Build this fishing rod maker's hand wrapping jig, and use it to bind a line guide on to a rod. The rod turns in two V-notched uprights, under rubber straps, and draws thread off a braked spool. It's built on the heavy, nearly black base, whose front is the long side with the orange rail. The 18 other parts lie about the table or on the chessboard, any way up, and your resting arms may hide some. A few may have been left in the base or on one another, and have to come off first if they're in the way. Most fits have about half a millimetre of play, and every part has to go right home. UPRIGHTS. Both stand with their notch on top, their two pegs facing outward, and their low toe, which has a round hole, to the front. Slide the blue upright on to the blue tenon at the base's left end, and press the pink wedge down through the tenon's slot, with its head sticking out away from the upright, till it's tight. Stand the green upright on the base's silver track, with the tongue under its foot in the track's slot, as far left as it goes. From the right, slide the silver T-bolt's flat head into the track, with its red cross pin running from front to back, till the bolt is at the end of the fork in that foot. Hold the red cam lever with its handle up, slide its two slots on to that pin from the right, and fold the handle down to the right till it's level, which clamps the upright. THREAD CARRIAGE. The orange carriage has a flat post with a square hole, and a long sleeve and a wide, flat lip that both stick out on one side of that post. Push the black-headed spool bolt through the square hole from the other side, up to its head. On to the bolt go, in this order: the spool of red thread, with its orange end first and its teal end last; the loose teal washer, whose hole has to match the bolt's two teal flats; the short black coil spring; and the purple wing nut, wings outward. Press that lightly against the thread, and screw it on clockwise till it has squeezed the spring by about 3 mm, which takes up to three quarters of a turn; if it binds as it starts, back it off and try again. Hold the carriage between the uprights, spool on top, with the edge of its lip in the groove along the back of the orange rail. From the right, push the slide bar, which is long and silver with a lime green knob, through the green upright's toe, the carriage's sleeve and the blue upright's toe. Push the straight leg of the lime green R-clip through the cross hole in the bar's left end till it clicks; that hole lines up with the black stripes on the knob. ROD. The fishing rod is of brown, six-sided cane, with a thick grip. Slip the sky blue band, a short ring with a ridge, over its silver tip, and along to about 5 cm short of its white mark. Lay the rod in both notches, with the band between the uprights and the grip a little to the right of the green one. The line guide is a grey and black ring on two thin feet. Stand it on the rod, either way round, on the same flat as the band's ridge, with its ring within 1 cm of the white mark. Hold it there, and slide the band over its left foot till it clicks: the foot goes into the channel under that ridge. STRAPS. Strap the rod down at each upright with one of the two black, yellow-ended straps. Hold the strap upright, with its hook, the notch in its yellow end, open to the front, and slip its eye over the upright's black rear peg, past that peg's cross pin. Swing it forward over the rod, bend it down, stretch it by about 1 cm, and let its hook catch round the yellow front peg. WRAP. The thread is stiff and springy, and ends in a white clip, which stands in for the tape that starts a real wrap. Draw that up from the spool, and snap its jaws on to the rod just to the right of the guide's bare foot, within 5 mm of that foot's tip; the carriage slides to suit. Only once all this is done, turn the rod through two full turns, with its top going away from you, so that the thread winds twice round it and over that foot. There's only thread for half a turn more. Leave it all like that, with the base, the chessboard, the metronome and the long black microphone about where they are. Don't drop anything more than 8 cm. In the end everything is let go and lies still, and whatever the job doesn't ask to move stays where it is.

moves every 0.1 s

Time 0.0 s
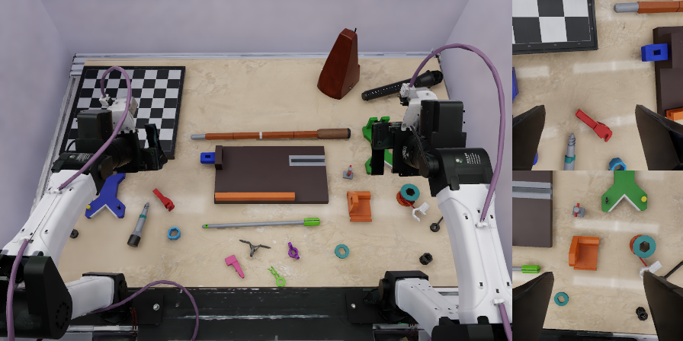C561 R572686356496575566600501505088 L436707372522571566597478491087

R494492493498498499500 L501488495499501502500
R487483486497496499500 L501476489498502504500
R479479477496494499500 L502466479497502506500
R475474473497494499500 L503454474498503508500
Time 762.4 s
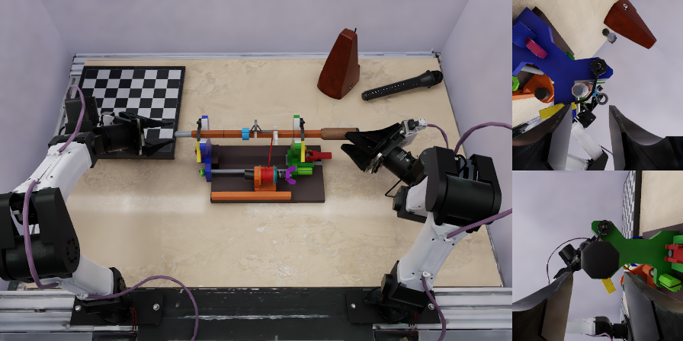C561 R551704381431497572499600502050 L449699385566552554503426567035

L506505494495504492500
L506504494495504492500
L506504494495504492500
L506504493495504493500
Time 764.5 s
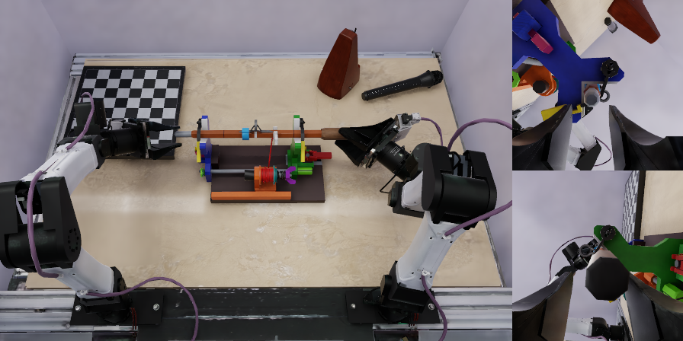C561 R548703384430496571500600506050 L453703385572550549499431572035

R497505509497502501500 L509505510502500502500
R496505509497502501500 L509506510502500502500
R495504509497502501500 L509504511503499502500
R496504508497501501500 L508501511504499503500
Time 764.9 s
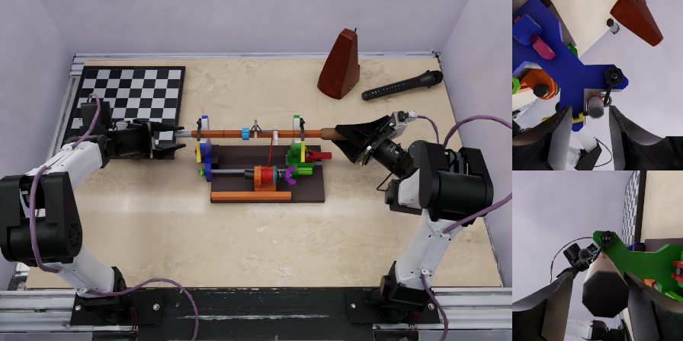C561 R546703386430495571500600506050 L455705386572550547499432574035

R498504506497501500500 L506500510504499503500
R501505504497502500500 L505500508504499502500
R502505502497502500500 L503499508504499502500
R501504502497501500500 L503499507504499502500
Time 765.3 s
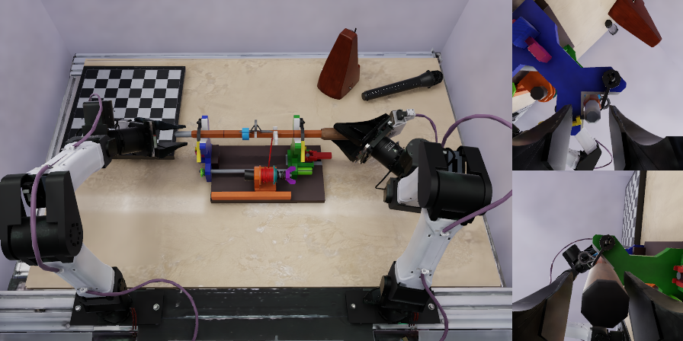C561 R545703387430495571500600506050 L456705386572550548498432573035

R501504501497501500500 L503500506503500502500
R501504501 L503500505503500502500
R501502500 L503500504502500502500
L501499504
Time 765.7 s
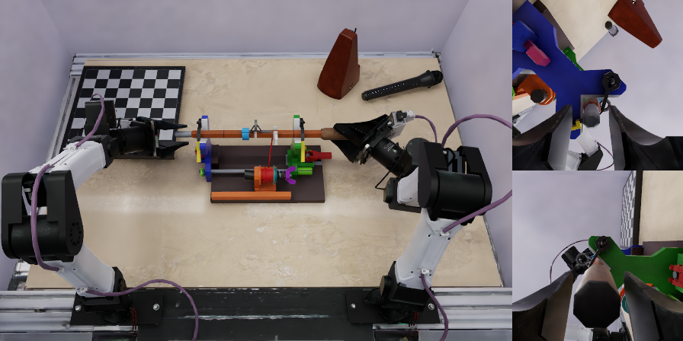C561 R546704388431497572500600503050 L456705387571550549499431572035

L500498503
L500498502
L500498502
L500498501
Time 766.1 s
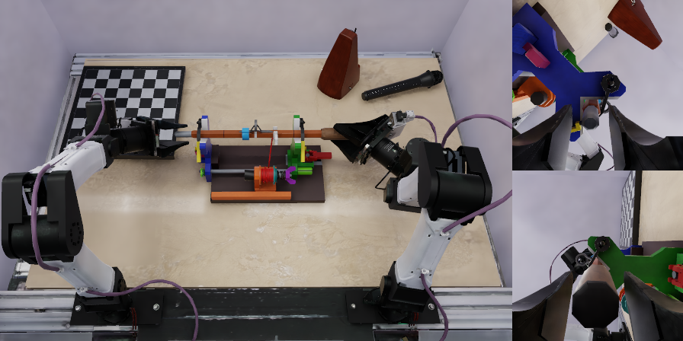C561 R546704388431498572500600503050 L456705387571551549499431572035

L500498501
L500498501
L500498501
L500498501
L500498501
L500498501
R500499499500500500469 L500498501
R500499499500500500469 L500498501
R500499499500500500478
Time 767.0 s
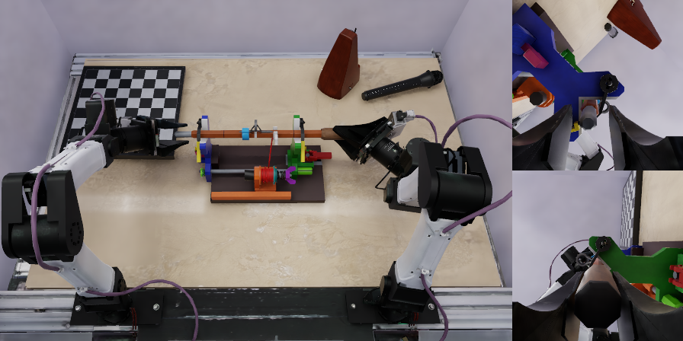C561 R546704388431497572500600504028 L456705388571550550499430572035

R499500499500500501492
R499500499500500501492
R500500499500500501491
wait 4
R500501500492499500490 L500499499504500500500
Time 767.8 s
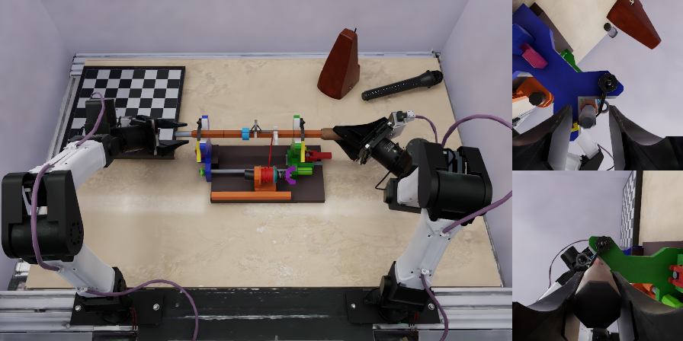C561 R546704387431497572500600504028 L456705388571550550499430571035

R500502500484499500490 L500498500508500500500
R499503500476499500490 L500498500512500500500
R499504500472499501490 L500500498514500499500
R499504501470499501490 L500500496515500499500
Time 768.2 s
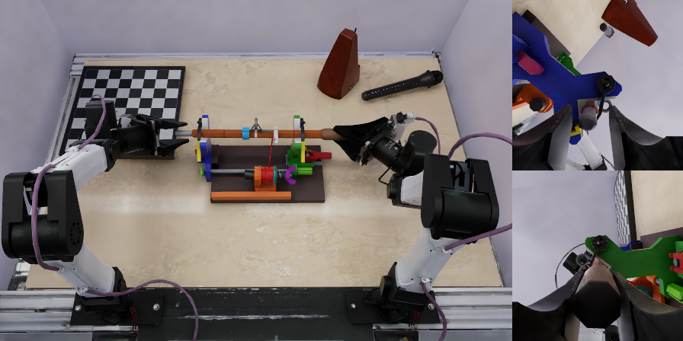C561 R546704387432508573500599489028 L456705389570547553500425566035

R499505502469498501490 L499496497517500499500
R499505501468498501490 L499493498518500499500
R499504500468498501490 L499491499518500499500
R499503498468499501490 L500490498518501499500
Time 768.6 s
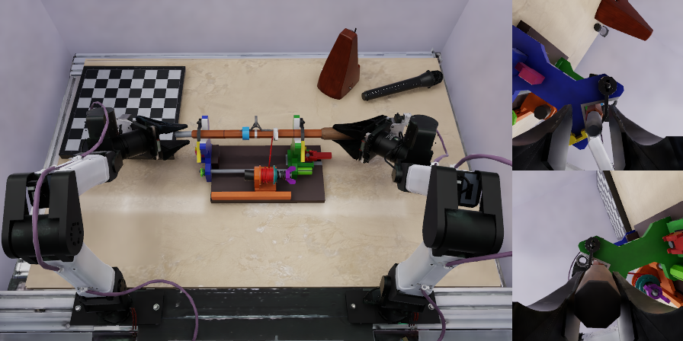C561 R546705387431529566499592460028 L456706389570539559500417555035

R499504497468499500490 L500490498519501499500
R499504496467500500490 L500491497518501500500
R499503495467500500490 L500493496518501500500
R499503495467500500490 L500495496517500499500
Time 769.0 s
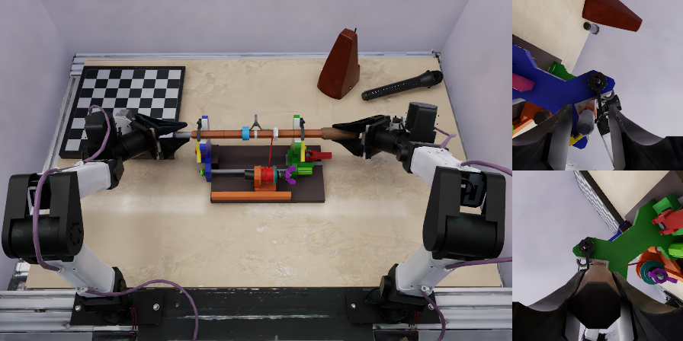C561 R546706387431546556499577436028 L456704389571529564500409541035

R499503495467500500490 L500497496517500499500
R500502496468500501490 L500499496516500499500
R500502496468500501490 L500497497517500500500
R500502494467500501490 L499495496517500500500
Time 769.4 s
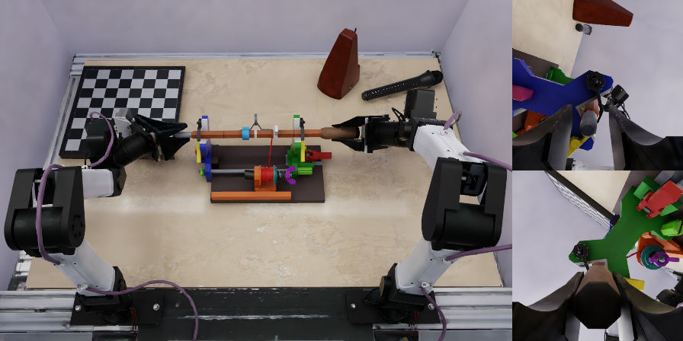C561 R546706386431559541500557418028 L457704389571520568500404529035

R499502494467500501490 L499495496518500500500
R499502492466501501490 L499495495517500499500
R499502491465501501490 L500496495517500499500
R500501491465501501490 L499495494517500499500
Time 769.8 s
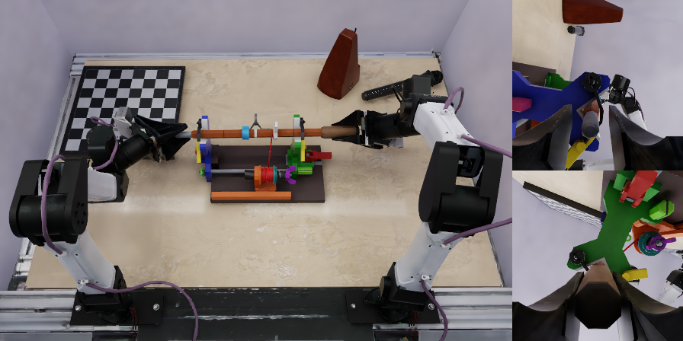C561 R546707386431568523500533406028 L457704389571511570499401516035

R500500491465501501490 L499493494518500500500
R500500490465501501490 L499492494518500500500
R499499490465501501490 L499492493518500500500
R499500490473502501490 L499493493514499500472
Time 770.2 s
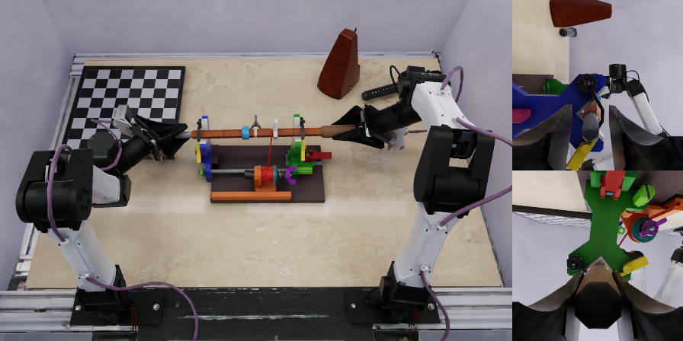C561 R546707385431572504501507400028 L457703389572501570499400502030

R499500490480502501490 L498495492510499500472
R499500491487502501490 L498495493506499500481
R499499494489502501490 L498498493504499500494
R499499494490502501490 L498499493503499500494
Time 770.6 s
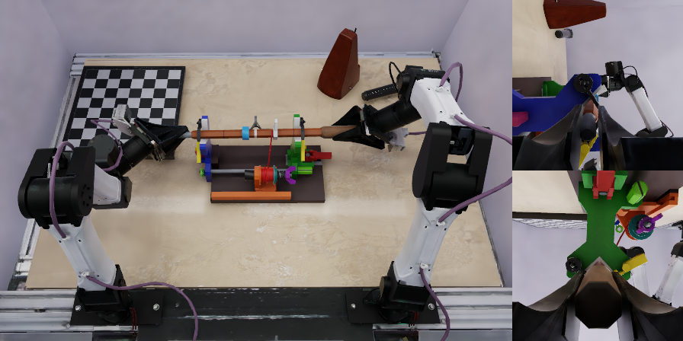C561 R546707385431572501501502400028 L457702389571498570499400498014

R499499494490502501490 L498498493503499500494
R499499495491502501490 L499498493503500500490
R499499494492502501490 L499499494
R499499494493502501523 L500498494503501501490
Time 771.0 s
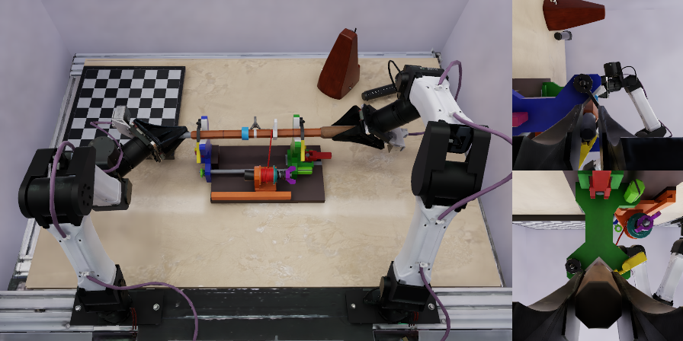C561 R545707385431572498501498400029 L456702389570497571498400497014

R499499495494502501523 L500498494503501501490
R499499496496501501519 L500499495
R499498498 L500499496
R500497499503497501500 L501499497
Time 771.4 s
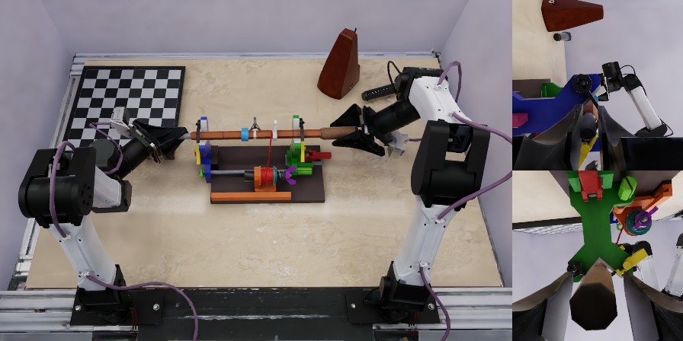C561 R545707384431572495497491400050 L456702388570496571498400496014

R500497500504497501500 L501500497
R500498500503498501500 L501500498
R500499501511498501500 L501500498493501501490
R501499502519499501500 L501501498485501501490
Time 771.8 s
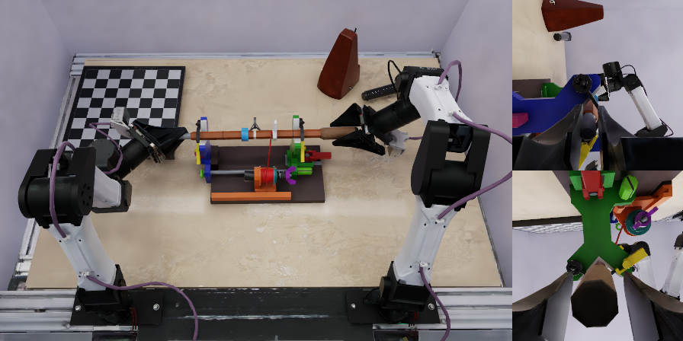C561 R545708384431572496499494400050 L456702388570497571499400497014

R501499502526499501500 L501502498477501501490
R501493503531500501500 L501503499472501500490
R501486509535500501500 L502504500470501500490
R501486512537500501500 L503504502469502500490
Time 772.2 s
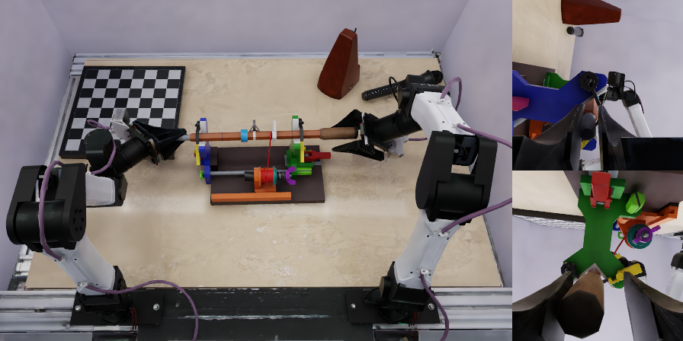C561 R545709382431572511499515401050 L456703387570514570499402520014

R500488512536500502500 L504503502468502500490
R500490511535500502500 L504502501469502500490
R500488510536499502500 L504502499469501500490
R500487510536499502500 L503501498469501500490
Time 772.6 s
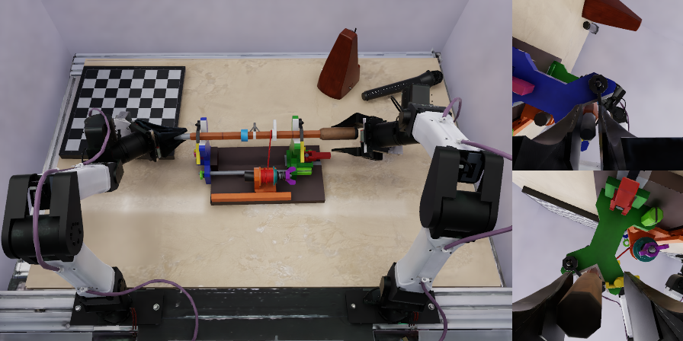C561 R546710384432566530499540409050 L456705388571532563499411546014

R500485509536499502500 L503500497468501501490
R499484508536499501500 L503500496468500501490
R499484506536498501500 L503500495467500501490
R498483505537498501500 L503500496467500501490
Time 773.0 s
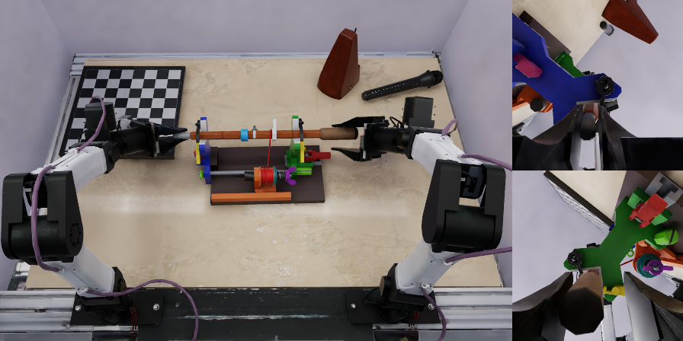C561 R546710385432556548499564423050 L456705388571548551500427568014

R499483504537498502500 L502500497467500501490
R499482504537498501500 L502500497467500501490
R499482503537498501500 L502500495467499501490
R499481501537498500500 L502499494467499501490
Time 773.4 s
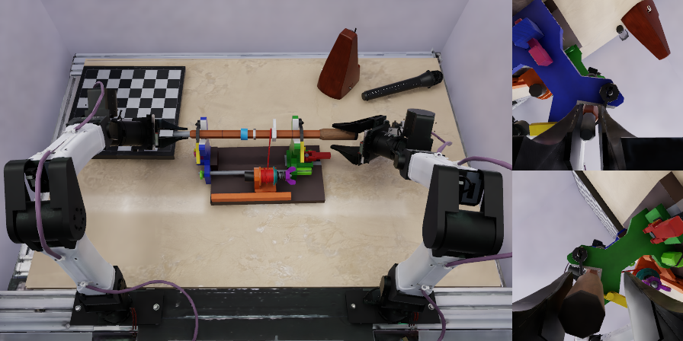C561 R546710387432541561498582443050 L456706388572559536501447585014

R498481500537498500500 L502498493466499502490
R498481500537497500500 L502498493466498502490
R499482501538498500500 L502498493466498503490
R500481501539499499500 L501498493466498503490
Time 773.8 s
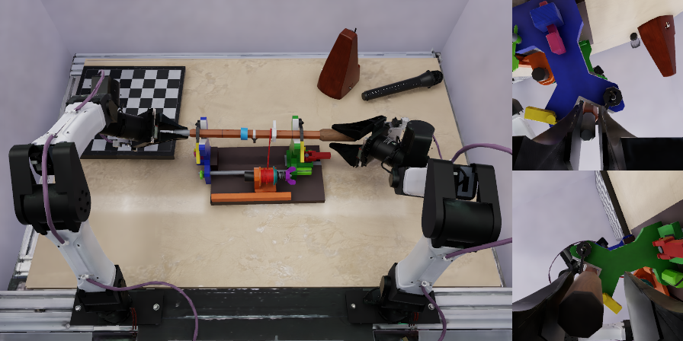C561 R545709387431525568498593463050 L456707388572566521501469595014

R501480499539499499500 L501498493465498503490
R501479497539499499500 L501498493465498503490
R500481494530499499500 L502499493473498503490
R500482492522500499500 L501499493481498504490
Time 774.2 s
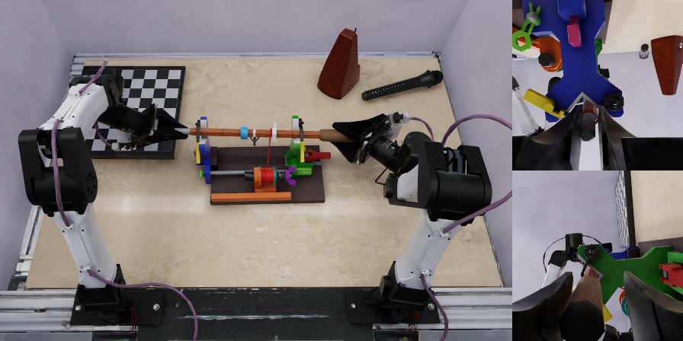C561 R545708390431504572498600492050 L456707387573569502502496600014

R500483490515500498500 L501499494488498504490
R500485492512500499500 L501498496491498504490
R501488493509500499500 L501498497491499504490
R501490493508500499500 L501498497492499504490
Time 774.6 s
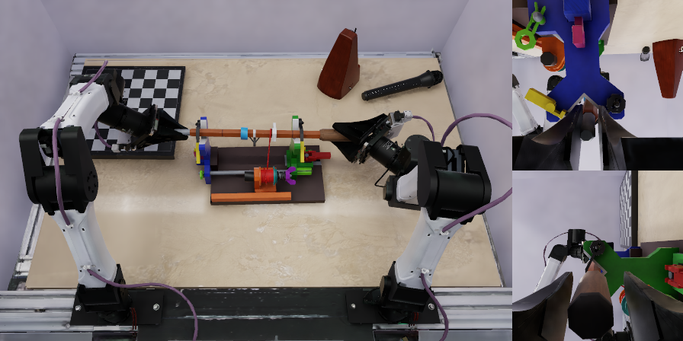C561 R545706389430500572498600498050 L456707387572569499502499600014

R501492494506501499500 L501498498493499504490
R501492496506501499500 L501498497495498503490
R500492499505501499500 L501498498496499502490
R501492500504501500500 L501498499
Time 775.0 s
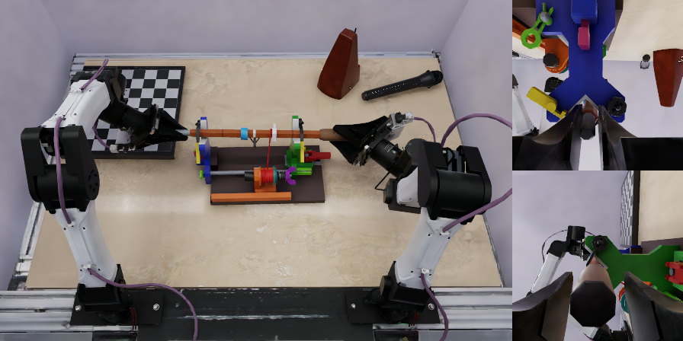C561 R545705387430498572499600501050 L456707386569572496501504600014

R501494501 L501497500
R500496501 L502497500
R500498501 L502498500
L502498500
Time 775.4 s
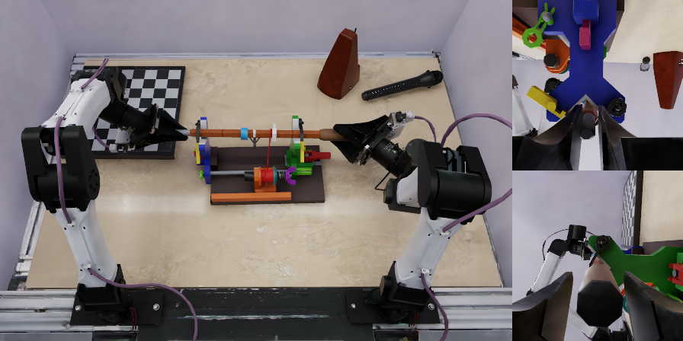C561 R545704387430497572499600503050 L456707386569572496500505600014

L501498500
R498498501501499500500 L501499498
R495498501501498500500 L501501497
R496498501 L501503495
R496498501 L501504493
R497498501 L501504493
R497498501 L501504494
R497498501501498500469 L501503494
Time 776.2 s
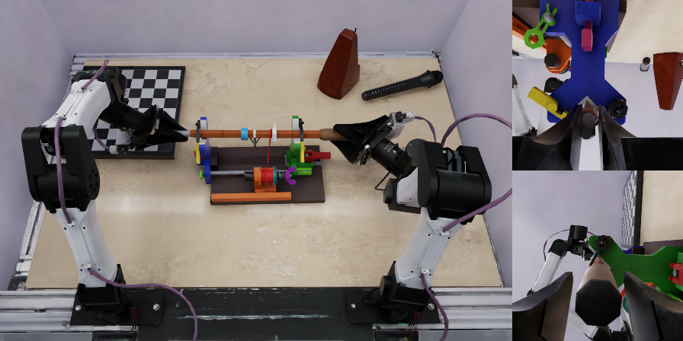C561 R545704387430497572498600503046 L456708386569572495500507600014

R498498501501498500469 L501503494
R498498502501498500478 L501503494
R498498502501499500491 L501502494
R498498502501499500491 L501502495
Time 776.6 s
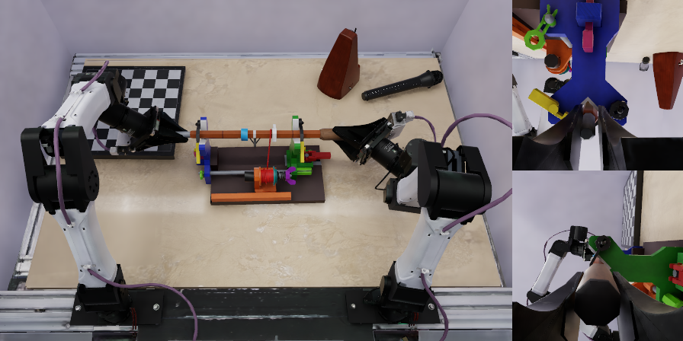C561 R545704387430497572499600503029 L456708385570572496499506600014

R498498502501499500491 L501501497
R498498501 L501501497
R499499501 L501500497
R499499501 L501500498501501500523
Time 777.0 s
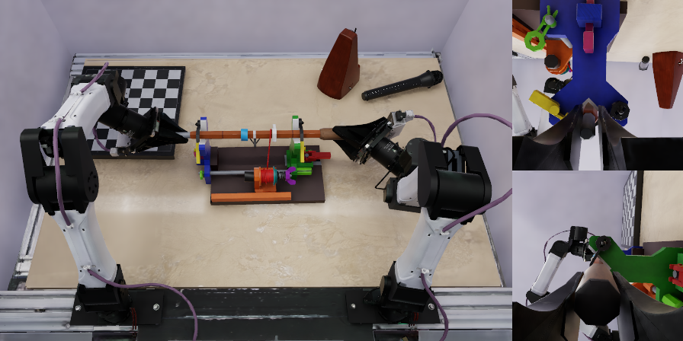C561 R545704387430497571499600503029 L456708385570571497499505600014

R499499501 L501500498500501500523
L500500498500501500520
L498501498
L496502498
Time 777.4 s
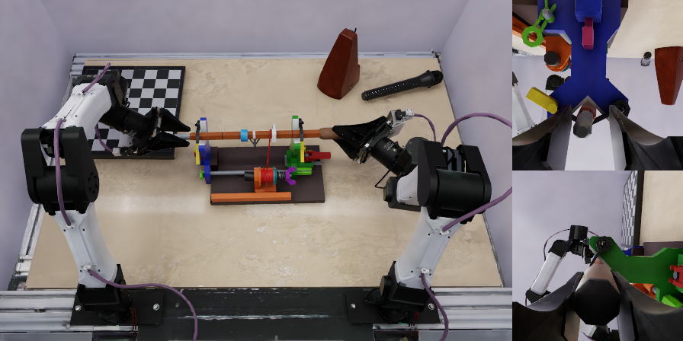C561 R545704388429497571499600504029 L457708385571570497500504600035

L496502498
L496502498
R499500499497500500490 L497498499502499502500
R499500499494500500490 L498495500504498502500
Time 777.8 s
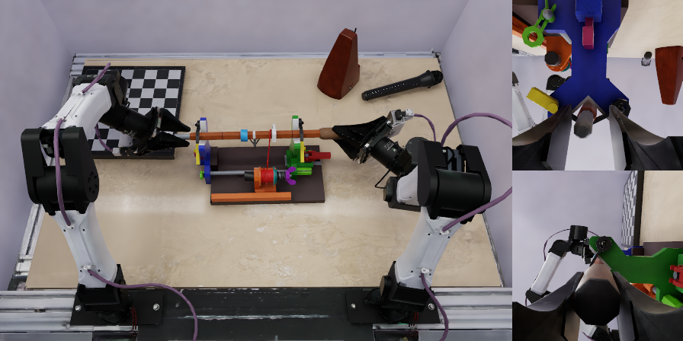C561 R545704388429497571499600504029 L457708385571570497501504600035

R500500499493500500490 L499495500505498501500
R500501500486500500490 L498496503513498501500
R500502500480500499490 L497500506519497501500
R500503500474500499490 L496502508524497501500
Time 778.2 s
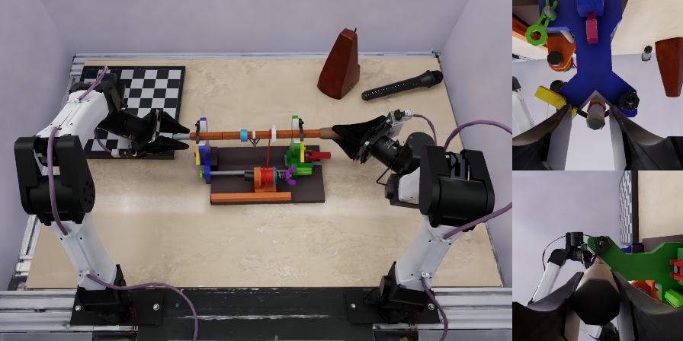C561 R545704388429504571499600493029 L457706382571570504500493600035

R500504499471500499490 L496500513528498501500
R501504498470501499490 L497498515530498501500
R501504498470501499490 L497499515531498501500
R501505496470501499490 L496498515531498501500
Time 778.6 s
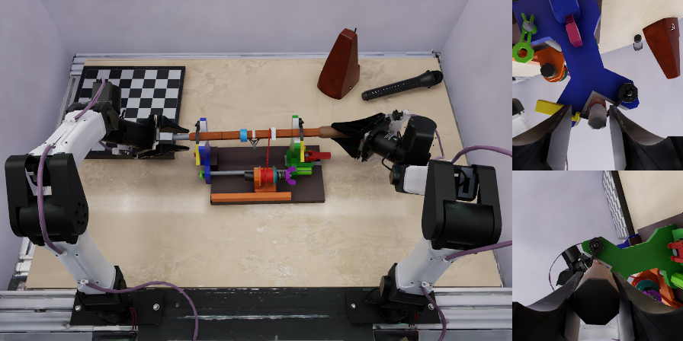C561 R545705388430523567500595468028 L457706383571567523500467595035

R501505495469500500490 L496497515531498500500
R501506493468500500490 L496496515531498500500
R501507491467500500490 L497495516532499500500
R501507489466501500490 L497494515532499500500
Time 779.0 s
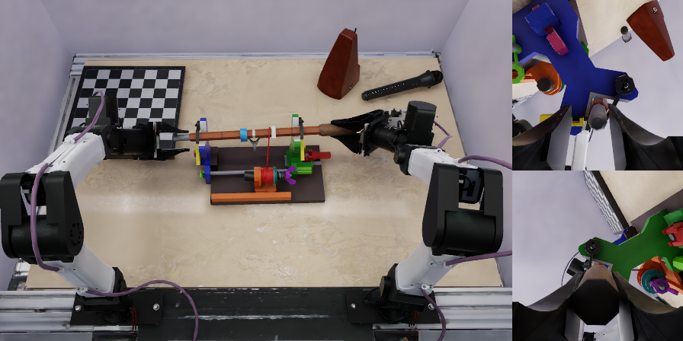C561 R545705389429539559502585447028 L457706383570559540500444583036

R501508488465502500490 L496493515532499500500
R501508487464502501490 L496492514533499499500
R502508488464502501490 L496490514533499499500
R502508488465501501490 L497489513534500499500
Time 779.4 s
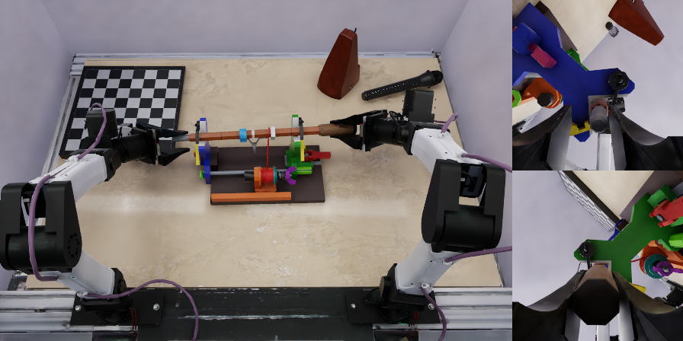C561 R544705388430554547503567426028 L457707384570547554500425566036

R502507487464501502490 L497488512534500500500
R502508486464502502490 L497487511534500500500
R502508485463502502490 L497487510534500500500
R502508484463503502490 L496487510535500500500
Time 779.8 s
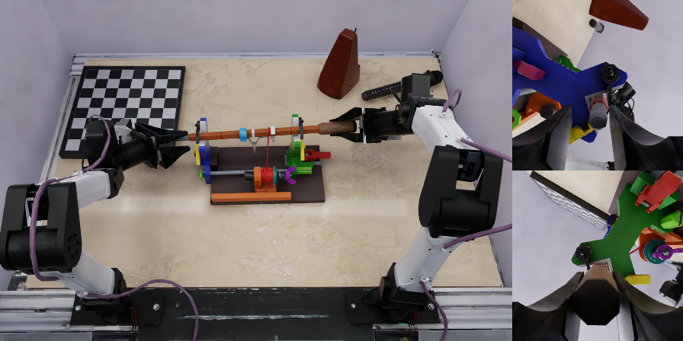C561 R544705388431566531504546411028 L457706384570531564500410544036

R502507483463503502490 L496488511535500500500
R502507483463503502490 L496487510536499499500
R502506483462503502490 L496485508536499499500
R502506483464503502490 L496485506533499499500
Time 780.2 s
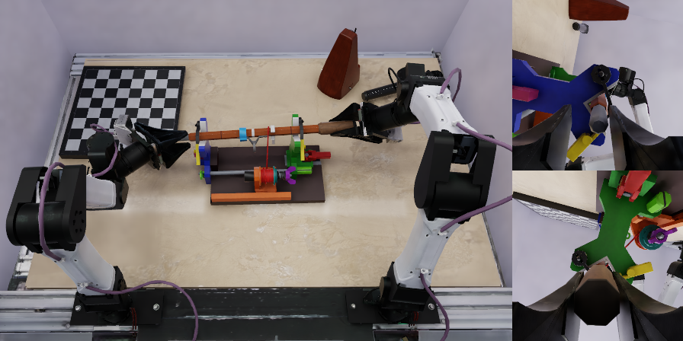C561 R544705388432572513504522402028 L457705385570513570500402518036

R502505482467503503490 L496485504530499500500
R502505483474504503490 L496485503523499500500
R502505484480504503490 L496486502517499500500
R502504486485504503490 L496487501512499499500
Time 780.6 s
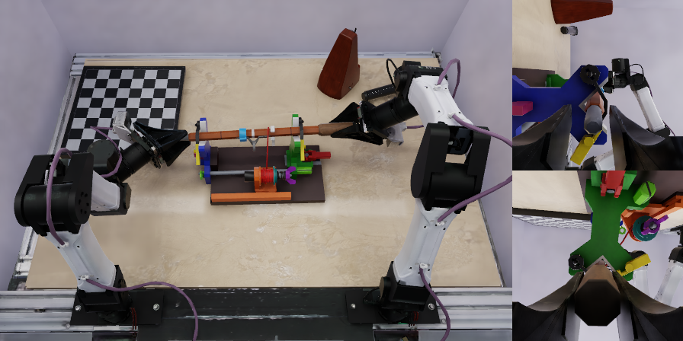C561 R544706386432573503504507400028 L457703385571501570500400501036

R502503488487503502490 L495491502508498499500
R502503488488503502490 L495495502506498499500
R502503488488503503490 L495498503504498499500
R502503490490502502490 L495498502503498499500
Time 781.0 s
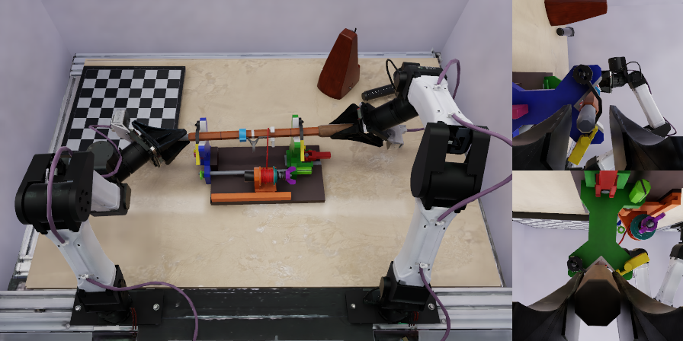C561 R544706385432573500502502400028 L457702385571498571500400497036

R501502491492502502490 L497498502503498499500
R501501493494501502490 L498496501503499499500
R501499495497500502490 L499497501
R501499497 L499499501
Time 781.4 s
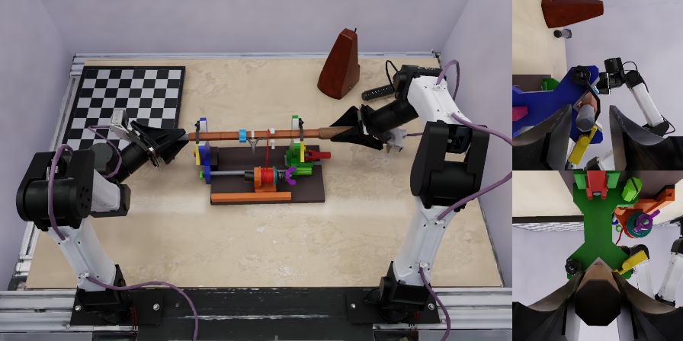C561 R544707384431573497501497400028 L456702385570496571499400495036

R501499498
hold
hold
hold
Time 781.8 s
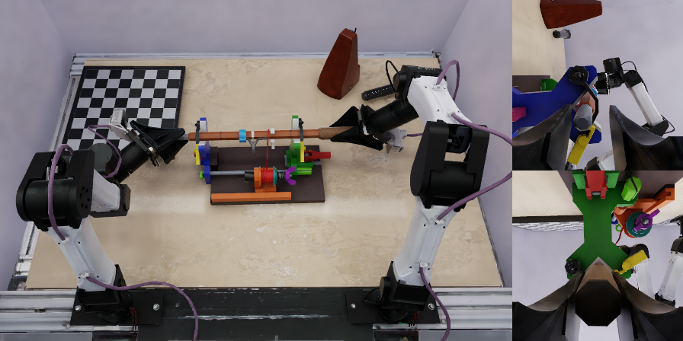C561 R544707384431572497501497400028 L456701385570495571499400494036

hold
hold
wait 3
L498501501499499501500
L496501501
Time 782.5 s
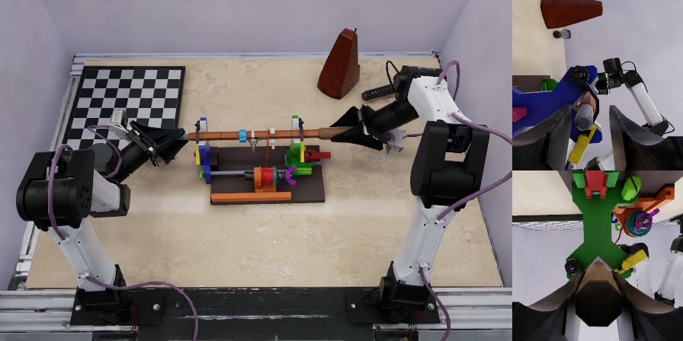C561 R544707384431572497502497400028 L456702385570495571499400495036

L496501501
L497500500
L499499500501500501471
L501499500501500501471
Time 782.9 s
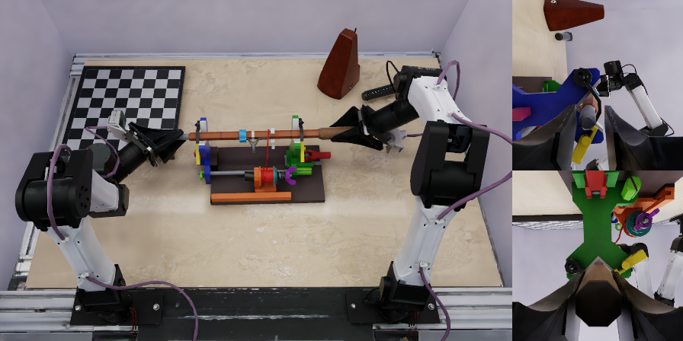C561 R544707384431572497502497400028 L454702386569496572499400496020

L501499500501500501481
L501499500501500501494
L501499500501500501494
L501499500501500501494
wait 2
R500500499500500500523
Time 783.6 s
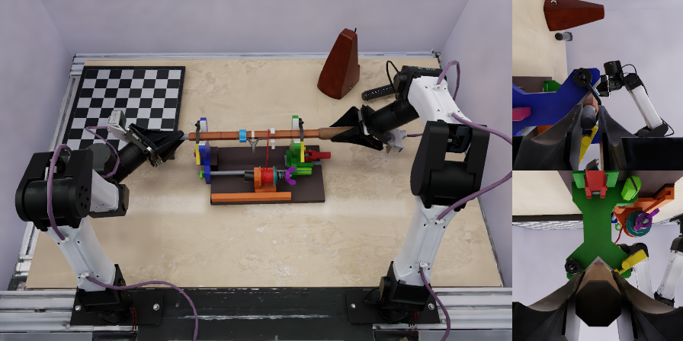C561 R544707384430572497502497400029 L454702386569496572499400496014

R500500499500500500523
R500500499500500499520
R497502498
R495502498
